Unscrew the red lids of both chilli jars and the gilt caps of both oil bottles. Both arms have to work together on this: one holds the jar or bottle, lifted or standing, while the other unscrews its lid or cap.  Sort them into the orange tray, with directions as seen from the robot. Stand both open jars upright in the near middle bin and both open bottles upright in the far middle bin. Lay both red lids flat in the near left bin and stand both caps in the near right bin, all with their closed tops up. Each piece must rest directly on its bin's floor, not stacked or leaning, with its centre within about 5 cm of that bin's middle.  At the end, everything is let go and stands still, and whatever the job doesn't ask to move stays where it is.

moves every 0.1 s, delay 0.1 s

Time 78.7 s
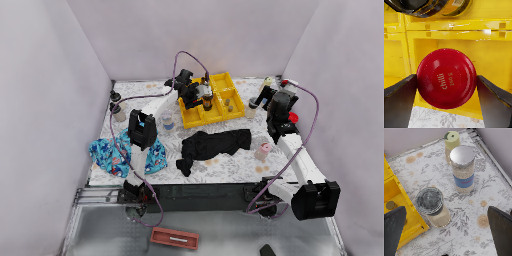C559 R593669394540526588589514456090 L495707421548580537520531407066

R582563456462534508500 L498498500
R561578468465524508500 L498497500
R543586478470515508500 L498497500
R522579484475507507500 L498497500
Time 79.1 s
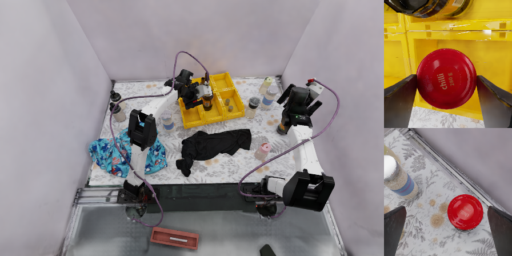C559 R617677391562540568571508430090 L495707421548580537520531407066

R511573487479503506500 L498497500
R503562485480501506500 L498497500
R498553483481500506500 L498497500
R497548480481500506500 L498497500
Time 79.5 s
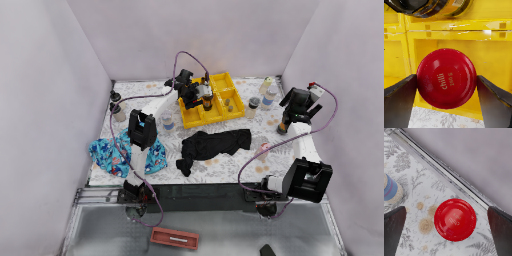C559 R621683393564541566569508428090 L495707421548580537520531407066

R496548479480500506500 L498497500
R496549478479500506500 L498497500
R496550477479500506500 L499497500
R496548477479500506500 L500497500
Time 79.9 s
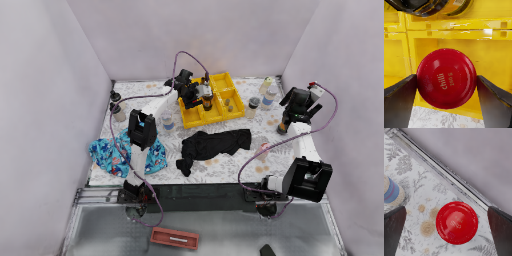C559 R621685393563541565569508428090 L495707421547580537520531407066

R495540478481500506500 L500498499
R495529481485500504500 L500497499
R495520484489500503500 L500498499
R496514487491500502500
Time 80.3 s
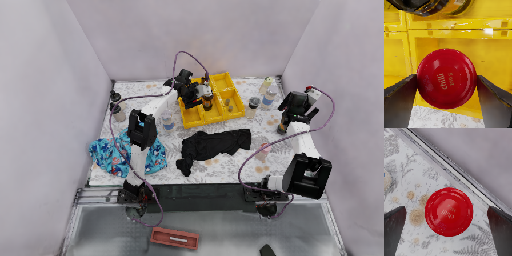C559 R621692390562550561569502428090 L495707421548579538521532407066

R497511489493500502500
R498506492495500501500
R499503495
R499500498
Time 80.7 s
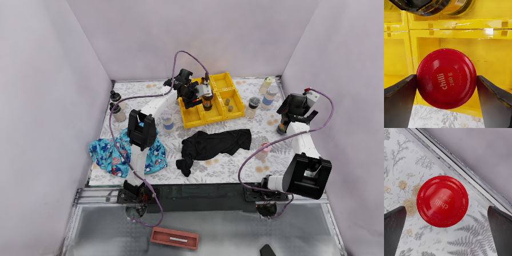C559 R620695387561555557569499428090 L495706421548579538521532407066

R500498500
R500497501
R500497501
R500496501
R500497501
R500496501
R500497501
R500497501
R500497501
R502501505 L500506502
R504506510 L499512503
R505512512 L499525506500499500490
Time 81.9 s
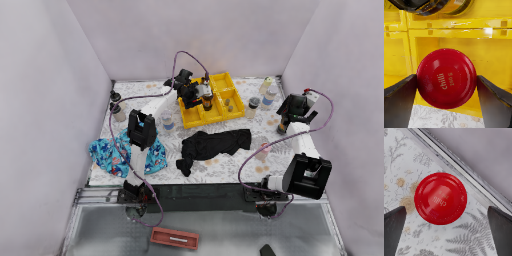C559 R620695388561554558569499428090 L494708420547580537520531407066

R505519513 L499534509
R505522510 L501540513
R505520507 L502543515503499498490
R504514505 L504544516503499498490
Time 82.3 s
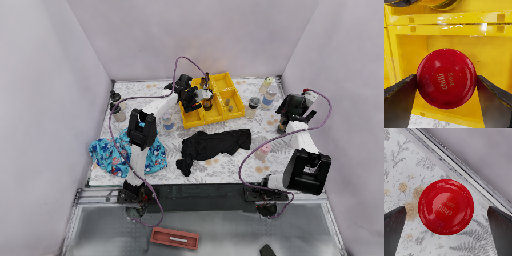C559 R621699390561554558569499428090 L493716420547581536521530407066

R504509504 L505547515
R503509502 L505543513
R503509501 L504537511
R503510500498500501490 L503526509
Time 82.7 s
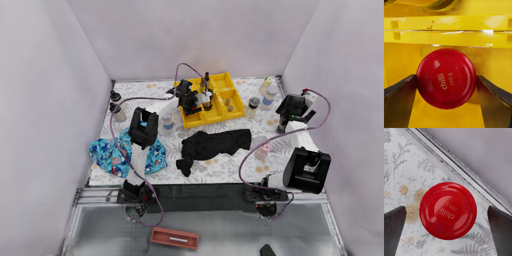C559 R621699391561552559569500428090 L493726422547580537521531407066

R503511500498500501490 L503519508
R502510500498500501460 L502516507
R500507500498500501460 L501517506
R499502501499500501460 L501517504499500500514
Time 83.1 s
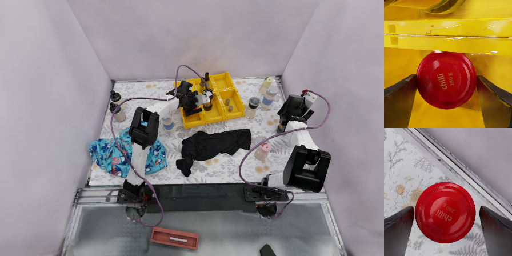C559 R622701391562554558569499428066 L494726423548579539522532408066

R499501500499500501460 L501517504499500501506
R499501500499500501460 L500516503499500501506
R500501500499500501460 L500511502
R499487500 L500503502
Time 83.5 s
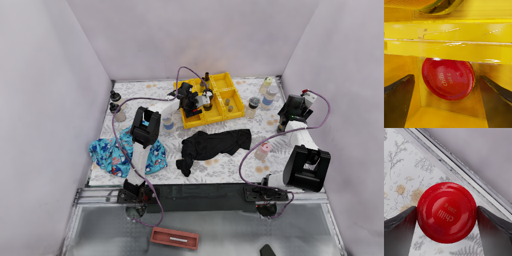C559 R622701391562554558569499428066 L494731423547580538521531407072

R499472500 L500498502
R499451500 L500500501500500500484
R500430501 L500501501500500500484
R503409505506501498490 L500503500500500500472
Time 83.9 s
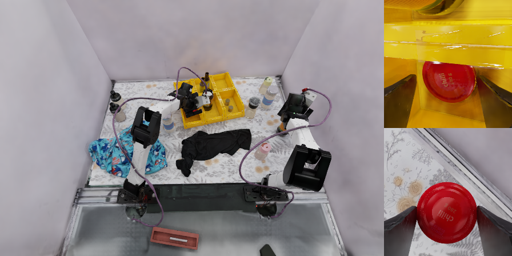C559 R620699389558562552570494429066 L494731423547580538522532408056

R505394509511501496490 L500503500500500500483
R494393502513495495490 L500503500500500500488
R481401490512488496490 L499502500
R458423472509475497490 L499502500
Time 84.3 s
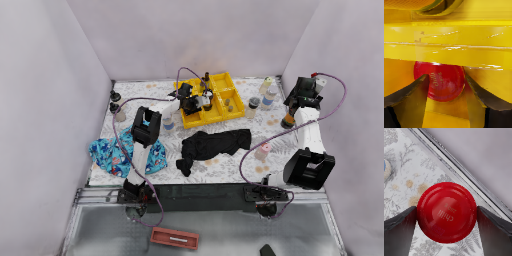C559 R619677391556561556572496431066 L494731423548579538521531408040

R438434458509464497490 L499502500
R425438451512457497490 L499493501500499500505
R418443451513452497490 L500484500500500500505
R417459452511450498490 L500463496500500500507
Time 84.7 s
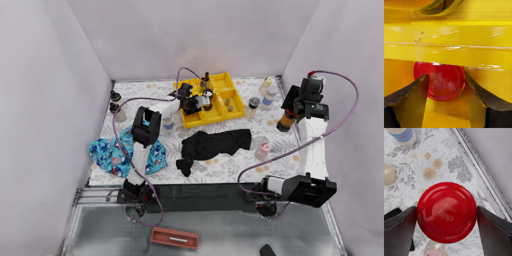C559 R601664376533561572591499460066 L494731423547579538522531408044

R417473455509449499490 L501442492
R417485455508449499490 L504419483500500500505
R416490454509449500490 L507401473
R416495454510450501490 L517401452500499496510
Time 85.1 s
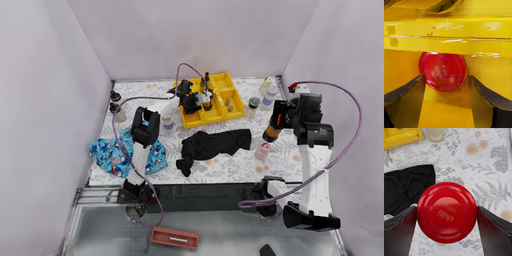C559 R577663359495563578600500506066 L494721422546581537521530407049

R418498454511451502490 L525411434497499494509
R423503457511454503490 L532428419494499494516
R427506459511457504490 L531445414491498494510
R445516472511469506490 L527456414489497495516
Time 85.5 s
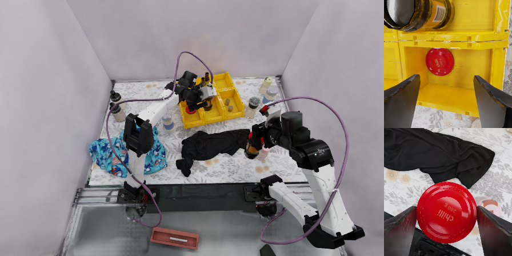C559 R552671341455564562581501558066 L505696405553577536521530407067

R460524485511480508490 L523458417488496495509
R478529503512494510490 L522454419489495495516
R486528513514501511490 L522451419490495494510
R486519517515503513490 L519453427491495495513
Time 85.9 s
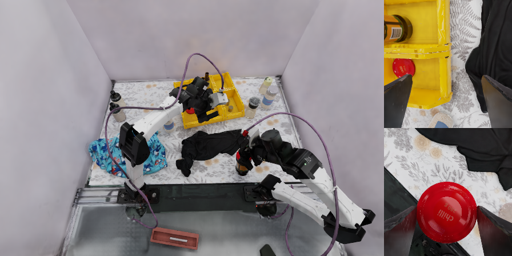C559 R546689332447569549568501573066 L514688385556577530522521405081

R485511518516502514490 L516453436493495494506
R484500518515501515490 L507461459496495495500
R483493518515501515490 L497471477498494497500
R485496514511501512490 L492477489499495498500
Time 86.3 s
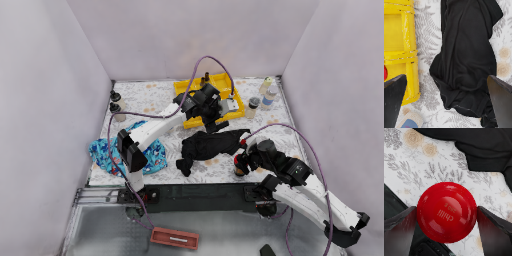C559 R545701334444562554569499572066 L521680368558577525523513404090

R488500512509501509490 L493480492500496498500
R491500508506501506490 L495479492501498498500
R495500505504501504490 L495479493501498497500
R497500503502501503490 L496479494502499497500
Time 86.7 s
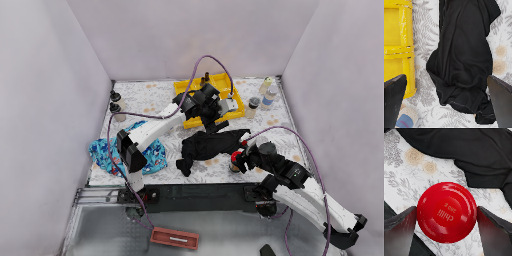C559 R543701336441556558569499572066 L520679368557578526526512404090

R498500502501501503490 L497483494
R498500502 L499491496
R497500501
R498500501 L502506500
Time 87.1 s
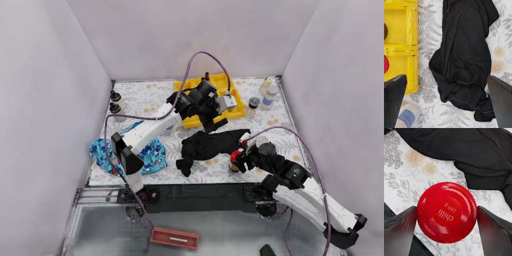C559 R543701336440555559569499572066 L519673367560575528528514405090

L502507501
L502507501
L502507501
L502507501
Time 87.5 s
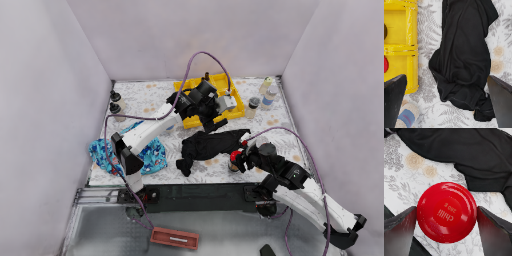C559 R542701336440554559570500571066 L519673366560575528527514405090

L501506501
L501506502
L501506502
L501505501
L501503500
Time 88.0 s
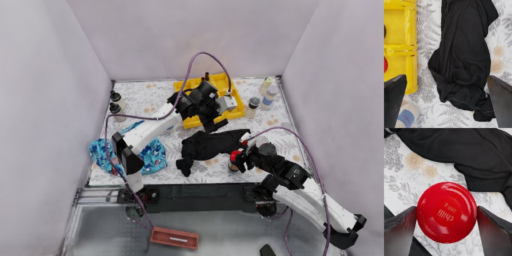C559 R542701337440554559570500571066 L519674367559576527527513405090

hold
hold
hold
R500499500500500500514
R500499500500500500510
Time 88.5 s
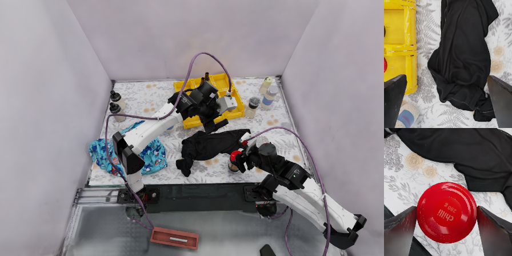C559 R542701337440554559570500571066 L519674367559576527527513405090

R500499500500500500523
R500500500501500499513
R505490496501499499511
R509481492
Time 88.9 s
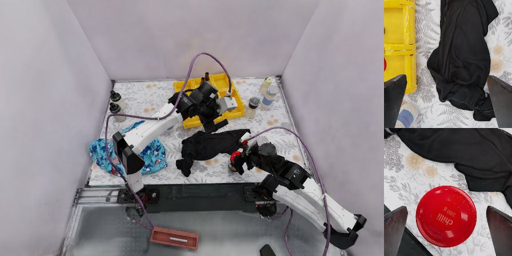C559 R542701336440554559570500571088 L519675366558576527527513405090

R518464490501501499500
R524446490503503500500
R530441512504510501500
R532449531504515499500
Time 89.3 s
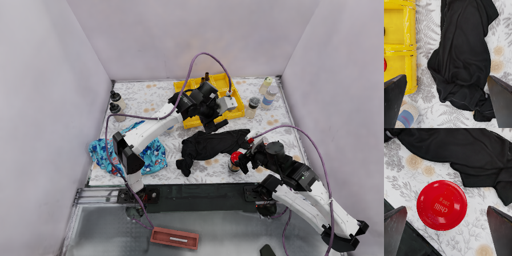C559 R548688336443550565575500566088 L519675367559576527527513405090

R531461549502518498500 L506502487499500499500
R524463554503515498500 L511504474498500498500
R523454555508515500500 L520508454496499496500
R530443557513519501500 L525504440495498493500
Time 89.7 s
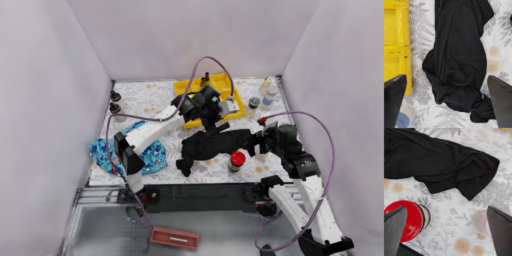C559 R559681352463555575590501544088 L522680360557578523524511404090

R544435548516524501500 L528498436495496490500
R555433538516528500500 L530495438495494488500
R564435519514530500500 L532504449496493489500
R568438503513529500500 L533513459496492490500
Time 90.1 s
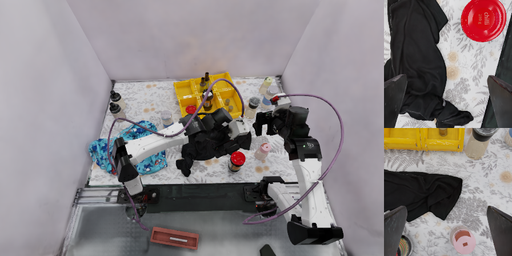C559 R574667366485547587598498517088 L532684337562576517522505402090

R570442491511528500500 L530521482497492492500
R567449484508526500500 L528523498498492493500
R553459484505519501500 L524520509500493494500
R541466486504514500500 L520520511500495496500
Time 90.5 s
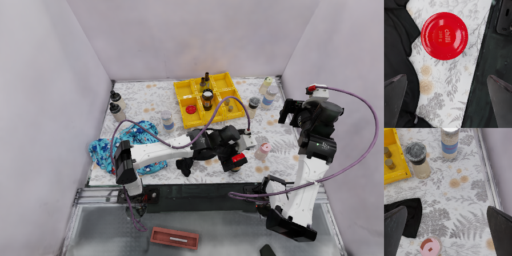C559 R596652364515537592599499485088 L538690331565574517525501403090

R520479492502505500500 L513512508500496497500
R505487495 L509504506500497497500
R496491498501496499500 L506499505500497498500
R494489497502497497500 L504500504
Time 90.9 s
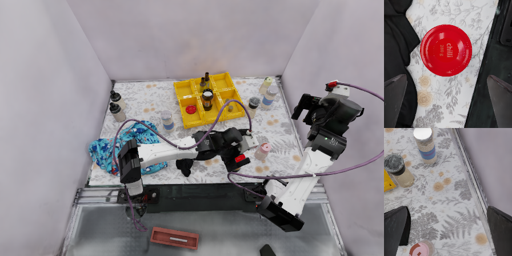C559 R605648363523538590597502474088 L542694332566572519526501404090

R496488497502498497500 L502501504
R496488496502498497500 L502501504
R497489497502498497500 L502501503
R497492497501498498500 L502499503
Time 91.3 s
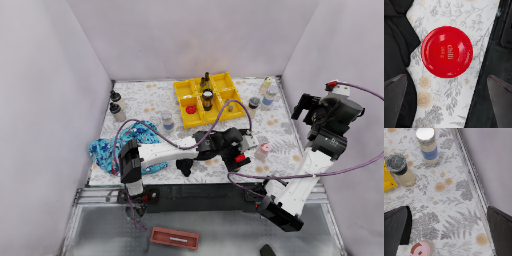C559 R605646363522536591597501476088 L542695332566573519528501404090

R499497498 L502497502
L501496502
L501496502
R501502501 L502496501
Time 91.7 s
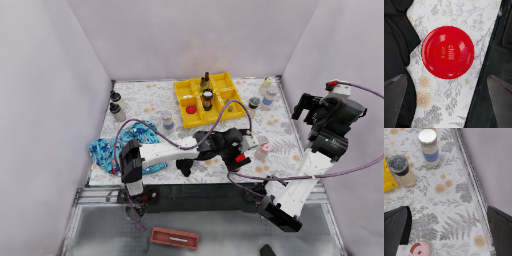C559 R604645362522536591597500477088 L542696333565573520529500404090

L501496501
L501496501
L501496501
L501497501
L500498501
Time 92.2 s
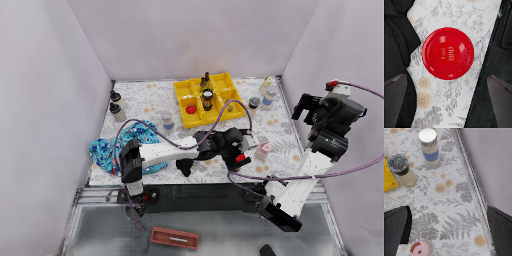C559 R604645362522536591597500477088 L542695333566573520529500404090

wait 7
L506506501
L513511502
L517518503
L518523503
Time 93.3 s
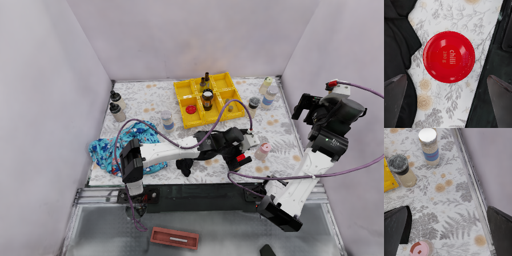C559 R604645362521536591597500477088 L544696334566572520529500404090

L514521502
L512516501
L508510500
L505508499
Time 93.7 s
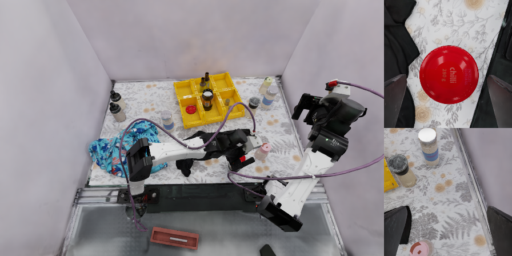C559 R604645362522536591597500477088 L548701335566572520529500404090

L502507498
L501506498
L500507498500500501490
L500507498500500501490
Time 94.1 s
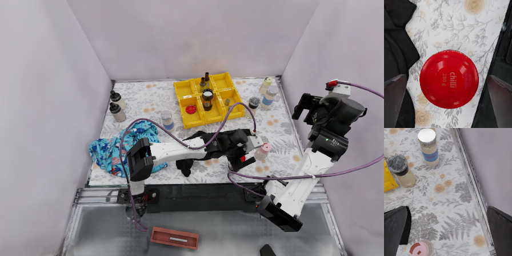C559 R604645362522536591597500477088 L548701335567571520529500404088

L500507498500500501460
L499507497499501502460
L498507497499501502460
L497507498500501502460
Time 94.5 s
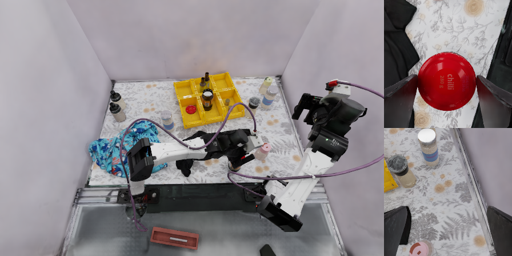C559 R604645362522536591597500477088 L549701335567571521529500404065

L497507498500501502460
L497507498500501502460
R488505504501492501500 L497494498
R476509508502484502500 L497482498
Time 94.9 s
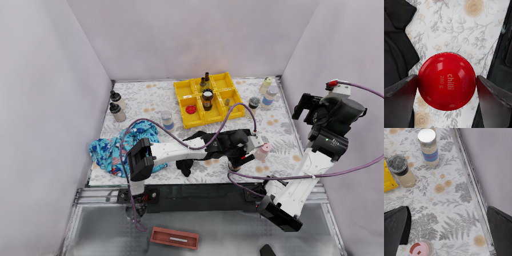C559 R604645362522536591597500477088 L549701335568571521529500404065

R457515514504472504500 L497462498
R442515518507462505500 L497442498
R432514520509455505500 L498422499
R429512520511453505500 L502404500502500494490
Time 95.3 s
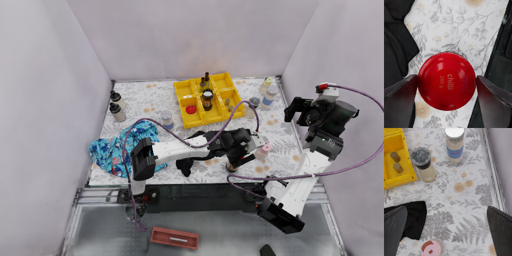C559 R592653367494535594600507503088 L547698334559579518529500404065

R428510517512452505500 L499393504503502490490
R428510514512452505500 L490394506503505489490
R428509508513452505500 L463418513502512491490
R429510504512452506500 L439442520501518494490
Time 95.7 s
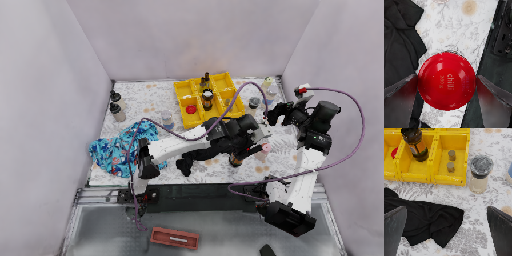C559 R572659372452526584588513547088 L548675336564575517526500403065

R428511496512452506500 L421465525501523496490
R428510490513452506500 L413466524502527493490
R428511482513453507500 L419465517503530488490
R429510476513453507500 L428466510504534483490
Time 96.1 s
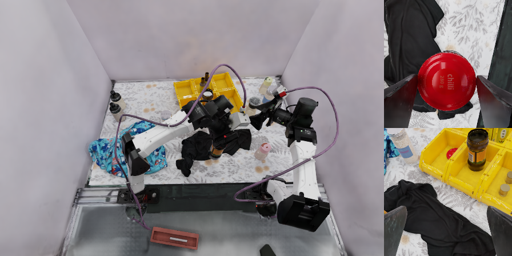C559 R550666371418516555557513581088 L521679349558582504513496401065

R430510473512454508500 L439473504504534483490
R431510471511454508500 L446481501503534484490
R433514471510456508500 L460481496503529485490
R435516472510458508500 L472479492503525485490
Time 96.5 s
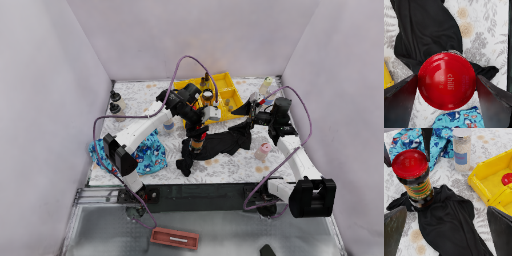C559 R528672363401506513514509599088 L501681356560579490491494401065

R446519477509469506500 L487474485502519486490
R456521481508479505500 L498471481501514486490
R471515487507490503500 L504471481500510487490
R481512492505496502500 L505471482499507488490
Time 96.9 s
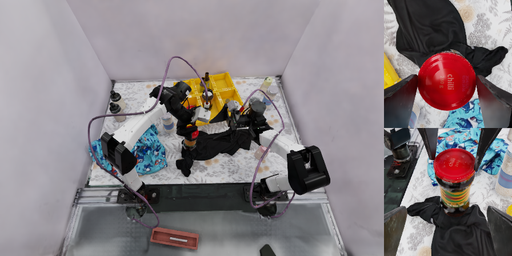C559 R512680356401501484484503599088 L496682357560578484478496402065

R490507498 L505471484499505488490
R496505501 L504471485499504489490
R499505502 L504472486499503489490
R499505501 L504474489500502490490
